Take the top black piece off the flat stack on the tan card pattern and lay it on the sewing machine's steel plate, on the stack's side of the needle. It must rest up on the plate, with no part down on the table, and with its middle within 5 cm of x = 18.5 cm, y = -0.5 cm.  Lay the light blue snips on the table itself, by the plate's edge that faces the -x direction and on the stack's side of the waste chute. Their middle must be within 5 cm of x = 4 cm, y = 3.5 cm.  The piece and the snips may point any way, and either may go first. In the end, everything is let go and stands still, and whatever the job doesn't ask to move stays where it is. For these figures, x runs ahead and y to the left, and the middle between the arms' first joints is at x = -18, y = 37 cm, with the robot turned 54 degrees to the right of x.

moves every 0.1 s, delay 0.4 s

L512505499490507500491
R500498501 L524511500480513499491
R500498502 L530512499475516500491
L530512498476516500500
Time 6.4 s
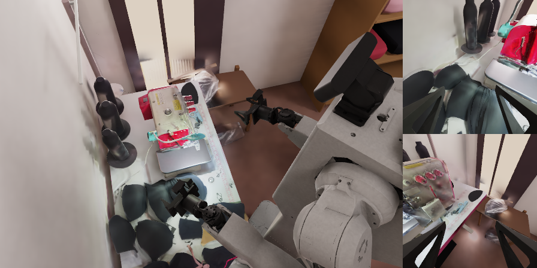C558 R545749442425533557562504578089e667743340 L472753347428538558561497579089e600742252

R499498501 L529511498476517499493
R499498500 L529511498475517499495
L530511498474518500493e476499488
L530510499473519501500e517509526
L531511499473517500493
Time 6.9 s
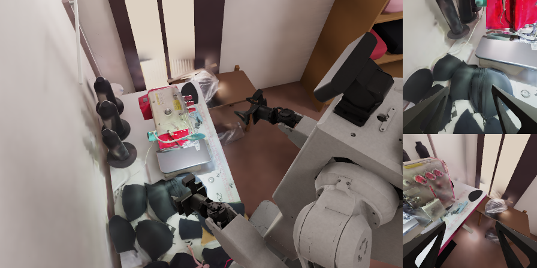C558 R545749442425533557562504578089e667743340 L484759346441559556577520561076e590740239

L539515499470518498500e528514541
L543518498465521497493e516513536
L544519496461522498500e498512527
L543521496461525498494e482511519
L542522496461528498500e474511514
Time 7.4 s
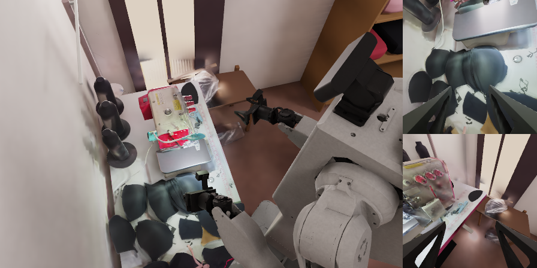C558 R545749442425533557562504578089e667743340 L494764345453576545588536530064e584739235

L535521497468534499493e473507506
L528520497475538498495e473504498
L519517498483537498493e469500491
L511513502492530497500
L509512504495528497493
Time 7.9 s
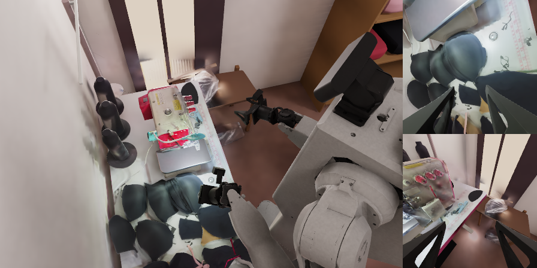C558 R545749442425533557562504578089e667743340 L508770346466590528592538491054e583742241

L510513504495528496500
L511514504495528496494
L509513505495528496500e456495494
L509513505495528496493e453494497
L506513504495528497495
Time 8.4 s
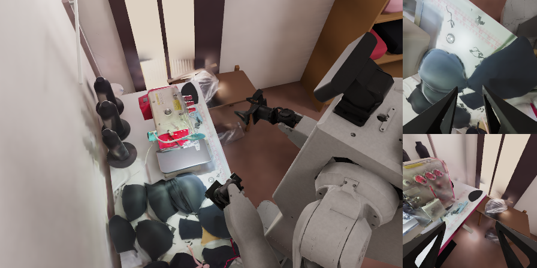C558 R545749442425533557562504578089e667743340 L517777346485597521571526434042e568742237

L503511503496523498500
L504509504497519498500
L506506504498514498500e473496504
L505505503498510498500e474495502
L498502501499505500500
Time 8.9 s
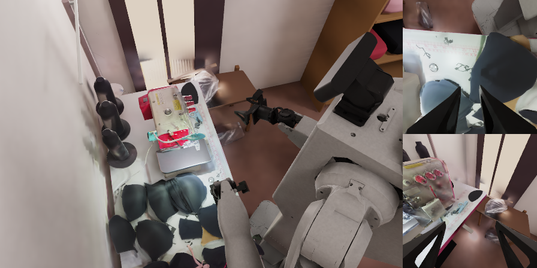C558 R545749442425533557562504578089e667743340 L522784347501599515532514406033e549740235

L496501502
L502501502
L502501502
L503501502
L502501502
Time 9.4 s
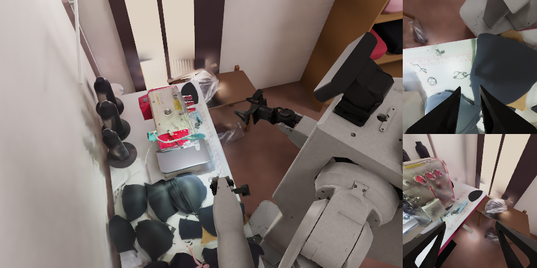C558 R545749442425533557562504578089e667743340 L524786348507599511514510402033e539738236

L502501501
hold
hold
hold
L502511501
L504522502
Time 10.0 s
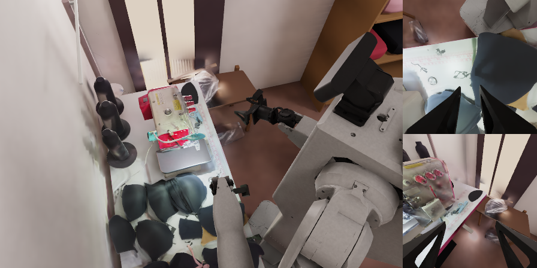C558 R545749442425533557562504578089e667743340 L524786348507599511514510401033e539738236

L504526500
L503524499e497499500
L500518499e494498499
L499514498
L495507498
L496506497
L497505496499499500467
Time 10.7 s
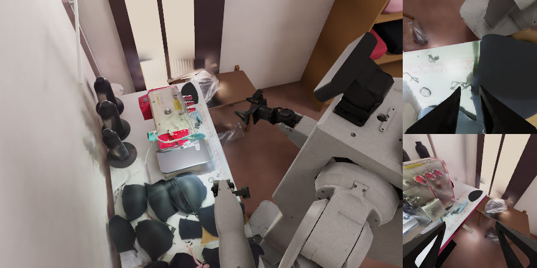C558 R545749442425533557562504578089e667743340 L526796349507599512513511401033e541739236

L497504496499499500467
L498504497499499500482
L499503496498499500491
L500503496498500500492
L500502497499500500492
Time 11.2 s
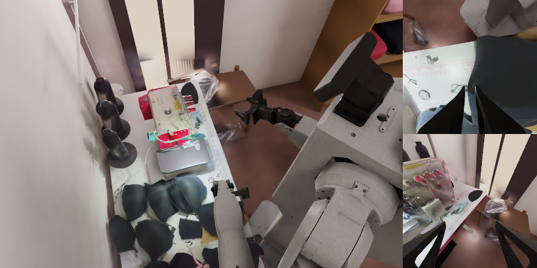C558 R545749442425533557562504578089e667743340 L525797350507599513513512402013e540738237

L500493498
L500485499
L498476502502499501492
L497471508505499502492e488494496
L493463512512496504492e491490487
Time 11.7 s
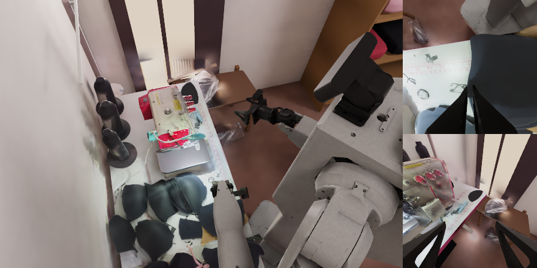C558 R545749442425533557562504578089e667743340 L525797350507599512514511402009e540738236

L489458514518494506492
L487454514521493507492
L493458511519494506492
L500475506511497503492
L502489503504499501492
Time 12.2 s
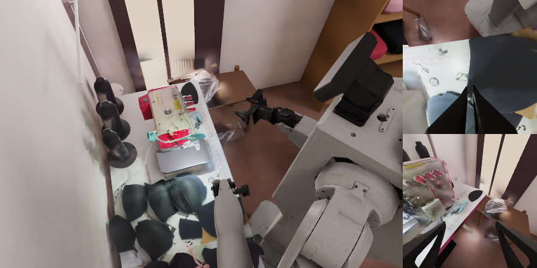C558 R545749442425533557562504578089e667743340 L523787351502598520517520403009e537736233

L501495503
L500495504
L500495504
L500495504
L500496503
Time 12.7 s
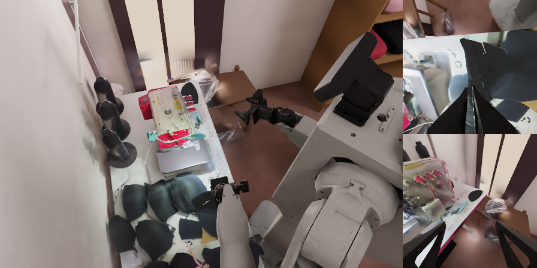C558 R545749442425533557562504578089e667743340 L520775354493592539522539411009e539732226

L500497502
L500497502
L500498501
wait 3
L483488512508497503492
L466476522515494507492
L457471525517492509492
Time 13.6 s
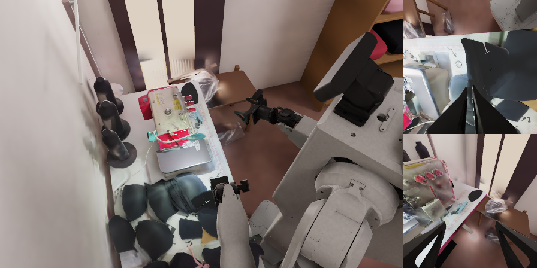C558 R545749442425533557562504578089e667743340 L520774354493592539522540411009e539732226

L461474525516492509492
L464481530515493508492
L464488534514494507492
L467499536510495505492
L471506538507497504492
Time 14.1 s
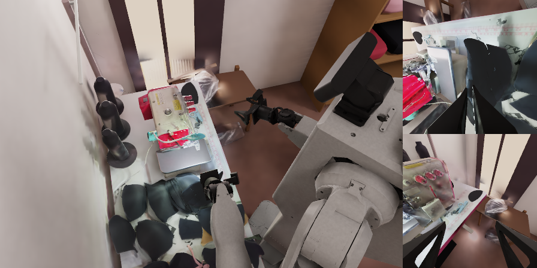C558 R545749442425533557562504578089e667743340 L506764363480580556524559423009e539733227

L475512540505498503492
L479515541505499503492
L484513533503499502492
L489511525
L492510520
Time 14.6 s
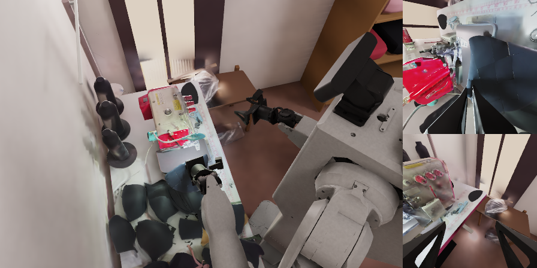C558 R545749442425533557562504578089e667743340 L490761380467565568523576439009e539739239

L494509518
L494511517
L496511518
L497507511
L499502505
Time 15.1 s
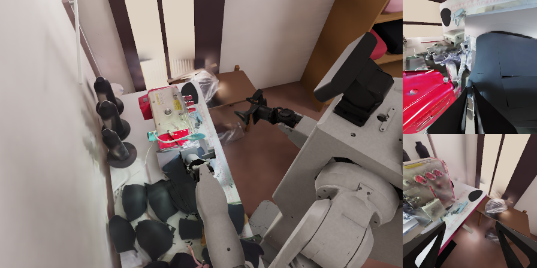C558 R545749442425533557562504578089e667743340 L483767394465562570522578442009e538744253

hold
hold
hold
L500501499500500501514
L500501499500500500510
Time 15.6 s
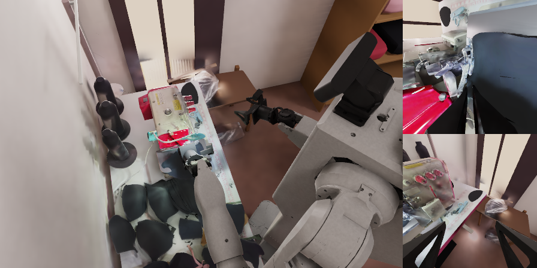C558 R545749442425533557562504578089e667743340 L482770399465562570522578442009e537746259

L500501499500500500507
hold
hold
hold
L501492494
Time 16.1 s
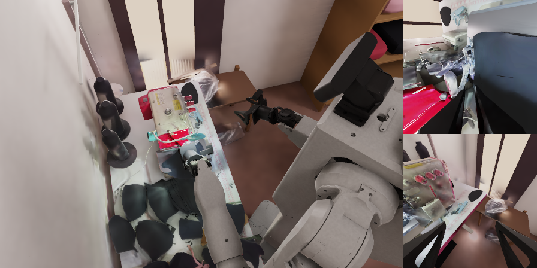C558 R545749442425533557562504578089e667743340 L482770400464561570522579442018e537746259

L503484488
L506479469500500500510
L507479453500500500510
L508484443499500500517
L510487442498500499512
L511486444499500499518
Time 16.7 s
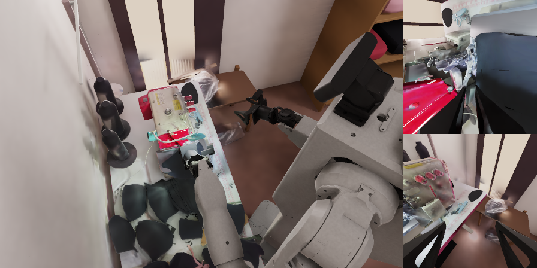C558 R545749442425533557562504578089e667743340 L483765397464561571521579443020e537744255

L511486446499500500512
L508493466499501500506
L507500486
L503501499
hold
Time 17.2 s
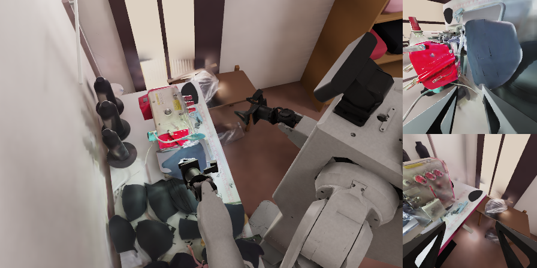C558 R545749442425533557562504578089e667743340 L485755371464561571521579443046e539736232

hold
R494504505504492496500
R490507509507486493500
R492506511507488494500
R492504515509488493500
R488507510508485492500
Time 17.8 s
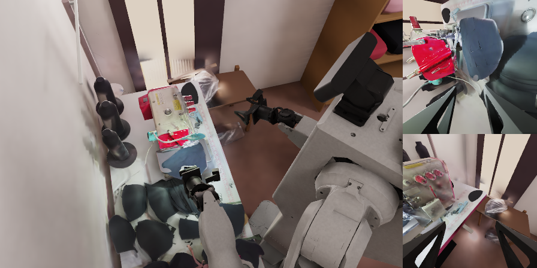C558 R545749442425534556561504579089e668743341 L487754364464561570520579441049e540731223

R490506508506487494500
R492504515508488494494
R488506513510484492494
R485510513511480490495
R486507519512481490500
